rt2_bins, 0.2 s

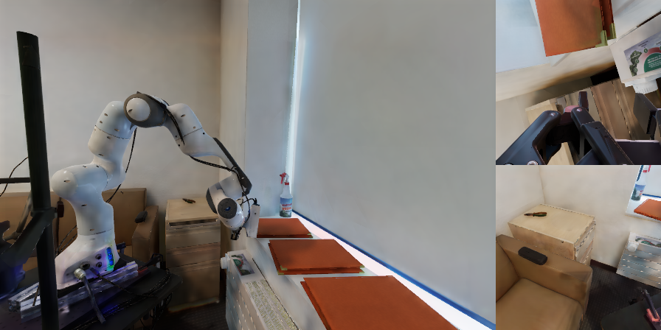R 464 -340 126, 75 33 -58, -57 -14 -81, 46. Camera -348 -858 546, 86 50 -11, 51 -86 3

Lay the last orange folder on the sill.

0 128 128 128 128 128 128 116
